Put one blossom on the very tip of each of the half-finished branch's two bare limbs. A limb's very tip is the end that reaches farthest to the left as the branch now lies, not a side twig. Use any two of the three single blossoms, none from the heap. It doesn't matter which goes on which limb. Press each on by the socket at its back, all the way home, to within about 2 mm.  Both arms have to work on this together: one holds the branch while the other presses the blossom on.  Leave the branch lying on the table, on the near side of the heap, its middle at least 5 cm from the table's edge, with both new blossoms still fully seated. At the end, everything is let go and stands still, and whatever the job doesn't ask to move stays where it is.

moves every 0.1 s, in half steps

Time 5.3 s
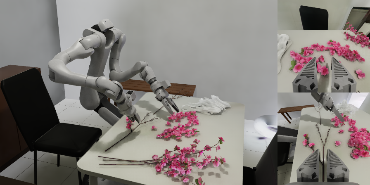C520 R496690644534579551583500444035e386612623 L561689675555564446439487422065e465656779

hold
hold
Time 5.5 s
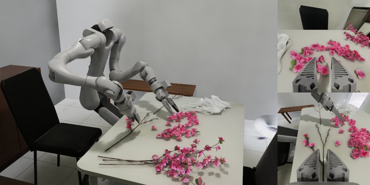C520 R496690644534579551583500444035e386612623 L561689675555564446439487422065e465656779

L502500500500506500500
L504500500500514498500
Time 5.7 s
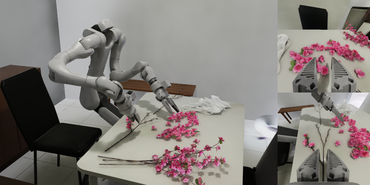C520 R496690644534579551583500444035e386612623 L561690675553564444436486424065e467656781

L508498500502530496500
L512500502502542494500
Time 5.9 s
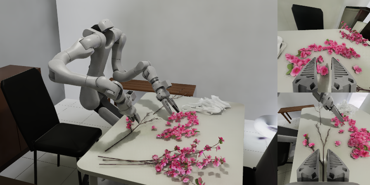C520 R496690644534579551583500444035e386612623 L560689674546564438427486433065e474655787

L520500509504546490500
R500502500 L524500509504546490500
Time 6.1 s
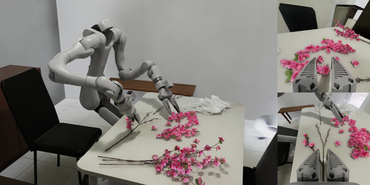C520 R496690644534579551583500444035e386612623 L560690674539563433419488442065e482653794

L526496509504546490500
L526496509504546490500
